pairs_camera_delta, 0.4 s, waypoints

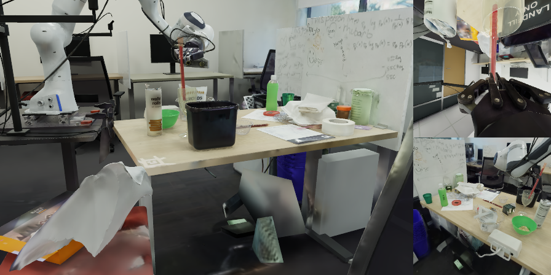R -96 -308 1311, -28 57 -77, 96 12 -26, 11. Camera 382, 0 -96 -27

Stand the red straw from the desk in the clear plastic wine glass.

position x=+6 y=+27 z=+15 rotation rx=-0.1 ry=+0.3 rz=-1.9 grip=-1
